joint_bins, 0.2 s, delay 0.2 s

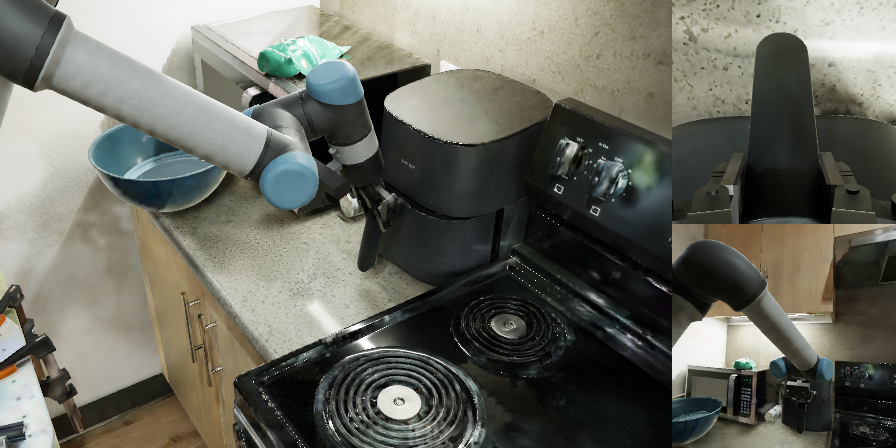R joints -202 -61 95 -141 -81 155, 711 -103 135, 33 3 -94, -7 100 1, 31. Camera 123 -902 787, 44 70 -56, 85 -53 0

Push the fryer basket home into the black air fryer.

128 128 128 128 128 128 1
